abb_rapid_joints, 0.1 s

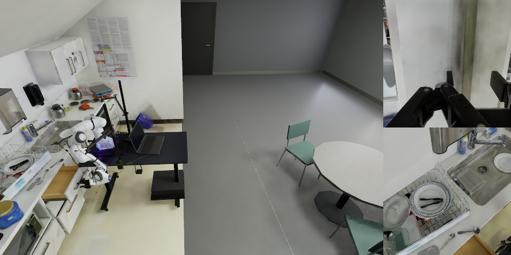R joints 69 80 32 -102 -105 74 81, 139 456 -123, 96 -1 -27, -27 -1 -96, 52. Camera -948 1936 1553, -5 -83 -56, -100 6 0
MoveAbsJ [68.6,80.0,32.0,-102.2,-105.4,74.4,80.5], vmax, fine, tool0;
g_MoveTo 52.1;

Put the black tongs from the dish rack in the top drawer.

MoveAbsJ [69.3,76.6,35.0,-105.4,-101.6,72.5,82.3], vmax, fine, tool0;
g_MoveTo 52.2;
